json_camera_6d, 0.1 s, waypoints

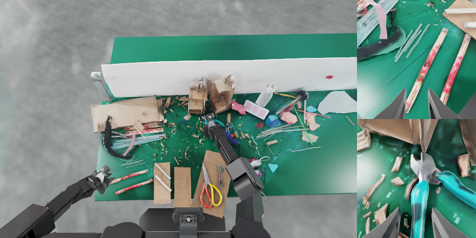R 181 47 1382, -21 -24 95, 95 -27 14, 37. L -345 297 1131, 45 -7 89, 71 63 -31, 25. Camera 1271, 0 -45 -90
{"right": {"position": [0.181, 0.047, 1.382], "rotation": [-0.222, -0.932, -0.286, 0.952, -0.270, 0.141], "gripper": 0.037}, "left": {"position": [-0.345, 0.297, 1.131], "rotation": [0.539, -0.773, -0.334, 0.713, 0.630, -0.307], "gripper": 0.025}}

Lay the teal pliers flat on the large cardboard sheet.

{"right": {"position": [0.183, 0.048, 1.384], "rotation": [-0.227, -0.934, -0.278, 0.952, -0.273, 0.139], "gripper": 0.000}, "left": {"position": [-0.345, 0.297, 1.131], "rotation": [0.540, -0.773, -0.334, 0.712, 0.631, -0.309], "gripper": 0.026}}
